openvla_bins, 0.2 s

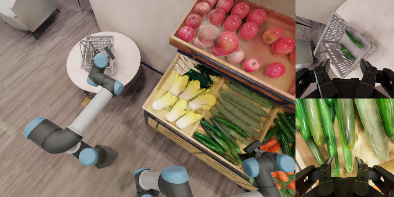R 610 349 918, -1 21 98, 85 -51 12, 42. L -341 -306 1065, -28 -33 90, 52 74 43, 62. Camera 1298, 0 -37 -93

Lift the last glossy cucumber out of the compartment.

129 124 131 126 128 121 125 128 128 128 128 128 128 185
